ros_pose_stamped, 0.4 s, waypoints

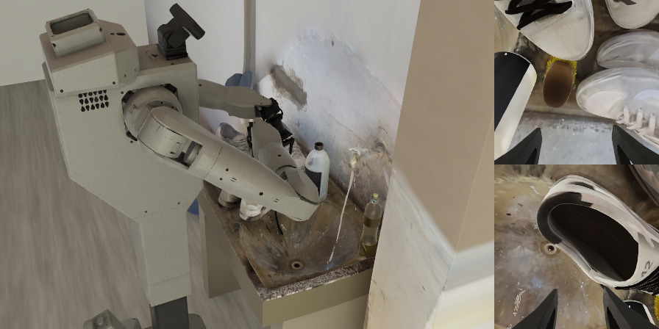R 417 75 153, 4 -9 -99, 42 91 -7, 39. L 581 219 163, 34 -4 -94, -8 99 -7, 59. Base. Head 0 52. Camera -288 -1409 1352, 33 76 -56, 92 -40 0
right_pose: {position: {x: 0.4169, y: 0.0754, z: 0.1532}, orientation: {x: 0.213, y: 0.976, z: -0.041, w: 0.030}}
right_gripper: {position: 0.0385}
left_pose: {position: {x: 0.5812, y: 0.2192, z: 0.1632}, orientation: {x: -0.048, y: 0.984, z: -0.030, w: 0.169}}
left_gripper: {position: 0.0589}
base: {forward: 0.0000, left: 0.0000, turn_left: 0.000}
head: {pan: 0.000, tilt: 0.901}

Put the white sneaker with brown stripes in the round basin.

right_pose: {position: {x: 0.4149, y: 0.0760, z: 0.1515}, orientation: {x: -0.076, y: 0.996, z: -0.047, w: 0.014}}
right_gripper: {position: 0.0396}
left_pose: {position: {x: 0.5760, y: 0.2203, z: 0.1576}, orientation: {x: 0.059, y: 0.985, z: -0.008, w: 0.164}}
left_gripper: {position: 0.0602}
base: {forward: -0.0003, left: 0.0000, turn_left: 0.000}
